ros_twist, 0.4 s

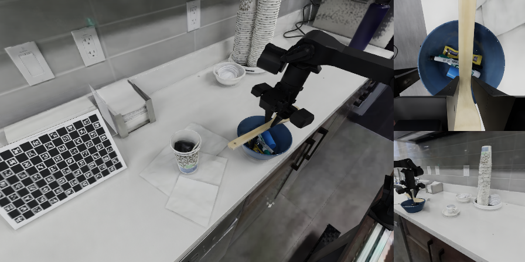R 383 111 111, 5 18 -98, 99 -10 3, 15. Camera 177 588 563, 52 -45 -73, -65 -76 0

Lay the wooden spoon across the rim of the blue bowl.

twist: {linear: {x: -0.001, y: 0.004, z: -0.004}, angular: {x: -0.01, y: 0.00, z: 0.01}}
gripper: {position: 0.000}
